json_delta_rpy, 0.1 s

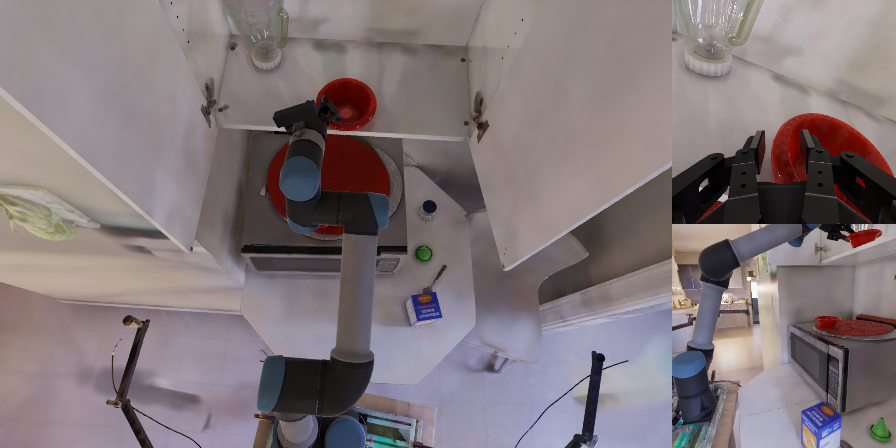R 746 219 778, 92 9 -38, 24 -90 36, 32. Camera 140 55 1596, 36 7 -93, 19 -98 0

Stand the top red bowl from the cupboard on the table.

{"arm": {"position": {"x": 1.0, "y": 0.1, "z": -0.8}}}
